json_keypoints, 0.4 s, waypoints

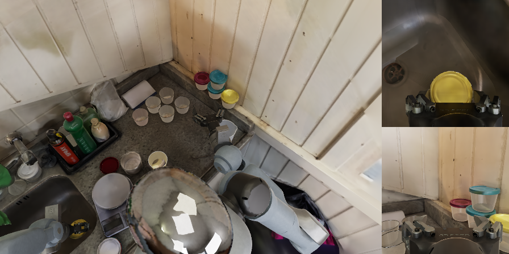R 376 -470 360, 85 -51 -13, -51 -86 1, 90. L 437 219 81, 21 -14 -97, -54 -84 0, 81. Camera -56 53 1200, 38 -40 -83, -72 -70 0
{"right": {"points": [273.3, -409.2, 375.1, 403.8, -422.3, 359.5, 347.7, -517.3, 360.3]}, "left": {"points": [412.4, 234.9, 196.8, 409.9, 176.2, 80.7, 464.6, 260.8, 80.5]}}

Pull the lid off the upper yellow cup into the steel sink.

{"right": {"points": [290.1, -439.8, 381.3, 415.6, -476.8, 364.4, 343.3, -559.3, 364.5]}, "left": {"points": [414.8, 235.7, 150.7, 423.4, 195.0, 34.2, 455.2, 245.9, 34.3]}}
